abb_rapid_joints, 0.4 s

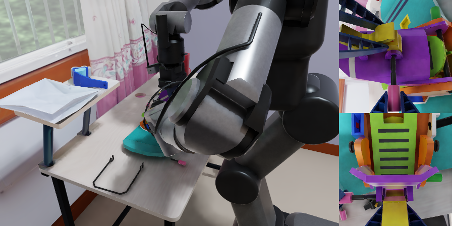R joints -87 -32 87 -100 -82 74 12, 272 4 138, -7 2 -100, -22 -97 0, 20. L joints -8 59 -51 -108 -33 -15 90, 292 69 114, 39 -83 -39, -55 13 -82, 12. Camera -64 816 601, 35 -79 -50, -91 -41 0
T_ROB_R: MoveAbsJ [-86.6,-32.3,87.0,-100.0,-82.3,73.6,12.4], vmax, fine, tool0;
T_ROB_R: g_MoveTo 19.7;
T_ROB_L: MoveAbsJ [-8.3,58.9,-50.9,-107.8,-32.8,-14.6,90.5], vmax, fine, tool0;
T_ROB_L: g_MoveTo 12.1;

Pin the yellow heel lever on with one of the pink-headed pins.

T_ROB_R: MoveAbsJ [-86.5,-32.6,86.7,-99.8,-82.7,73.6,11.9], vmax, fine, tool0;
T_ROB_R: g_MoveTo 14.3;
T_ROB_L: MoveAbsJ [-9.2,58.6,-52.1,-107.9,-32.9,-13.8,90.2], vmax, fine, tool0;
T_ROB_L: g_MoveTo 0.0;
